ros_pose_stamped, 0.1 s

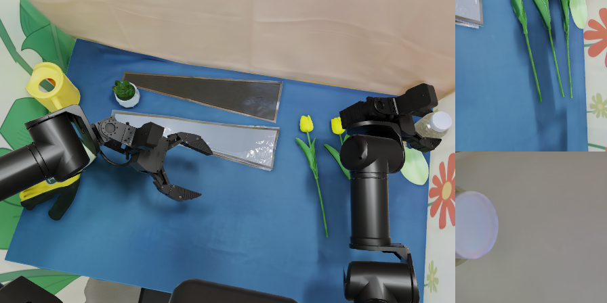R 567 -426 74, 25 -81 -53, -96 -30 1, 65. L 340 95 113, -5 -84 -54, -100 7 -1, 93. Camera 154 12 1011, 27 5 -96, 18 -98 0
right_pose: {position: {x: 0.5668, y: -0.4255, z: 0.0741}, orientation: {x: 0.706, y: -0.518, z: 0.386, w: 0.290}}
right_gripper: {position: 0.0651}
left_pose: {position: {x: 0.3400, y: 0.0949, z: 0.1129}, orientation: {x: 0.596, y: -0.645, z: 0.330, w: 0.346}}
left_gripper: {position: 0.0931}

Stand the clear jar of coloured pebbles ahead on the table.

right_pose: {position: {x: 0.5675, y: -0.4245, z: 0.0952}, orientation: {x: 0.708, y: -0.514, z: 0.393, w: 0.284}}
right_gripper: {position: 0.0519}
left_pose: {position: {x: 0.3401, y: 0.0950, z: 0.1127}, orientation: {x: 0.595, y: -0.646, z: 0.329, w: 0.346}}
left_gripper: {position: 0.0926}
